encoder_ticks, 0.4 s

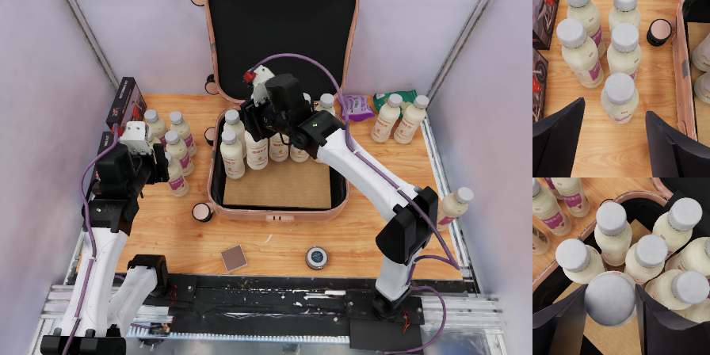R joints 45 103 106 -31 0 -1, 366 69 303, 61 63 -48, 72 -69 0, 41. L joints 3 38 44 -28 0 1, 264 322 247, 92 5 -39, 6 -100 -1, 57. Camera -189 -25 961, 51 6 -86, 10 -100 -2
2564,3223,3251,1700,2044,2040,41,2082,2482,2551,1726,2045,2056,57

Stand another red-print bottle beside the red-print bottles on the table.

2478,3047,3255,1615,2049,2041,24,2082,2482,2551,1726,2045,2056,56
